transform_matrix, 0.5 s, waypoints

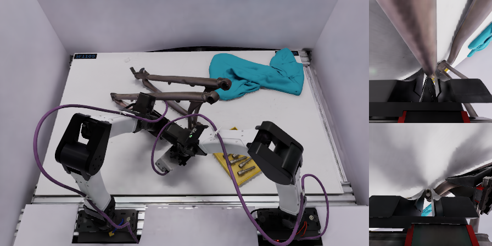R 275 33 31, 33 22 -92, 61 69 38, 17. L 334 88 28, 34 -44 -83, 66 -52 54, 28. Camera -176 24 953, 51 1 -86, 0 -100 -2
right matrix: -0.716 0.614 0.332 0.275 0.692 0.689 0.216 0.033 -0.096 0.384 -0.918 0.031; gripper: 0.017
left matrix: 0.674 0.659 0.336 0.334 0.730 -0.520 -0.444 0.088 -0.118 0.544 -0.831 0.028; gripper: 0.028

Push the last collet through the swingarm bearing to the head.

right matrix: -0.724 0.605 0.331 0.290 0.683 0.698 0.216 0.022 -0.100 0.383 -0.918 0.029; gripper: 0.000
left matrix: 0.665 0.662 0.345 0.340 0.739 -0.514 -0.437 0.091 -0.112 0.545 -0.831 0.030; gripper: 0.000
